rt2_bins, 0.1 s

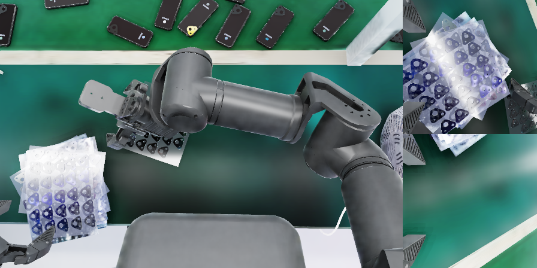R 341 217 6, 16 49 -85, 95 -32 0, 103. L 107 368 79, 39 -19 -90, -48 -88 -3, 101. Camera 146 -10 861, 17 3 -98, 1 -100 -3

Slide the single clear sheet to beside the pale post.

0 128 128 127 128 127 128 14 131 127 118 129 129 124 18
